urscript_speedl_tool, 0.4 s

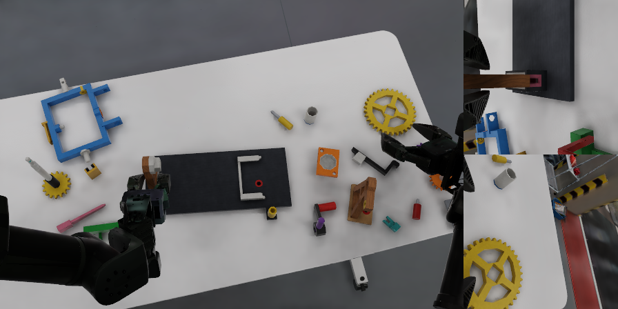R 381 1022 472, -46 51 73, 89 28 36, 96. L -180 1002 344, -6 70 71, -100 -1 -7, 27. Camera 1099, 0 93 37, 100 0 0

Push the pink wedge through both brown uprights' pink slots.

speedl(in_tool([0.000, 0.000, 0.000, 0.00, 0.00, 0.00]), a=5) # right
rq_move(0) # right
speedl(in_tool([0.001, 0.000, -0.014, 0.00, 0.00, 0.00]), a=5) # left
rq_move(176) # left
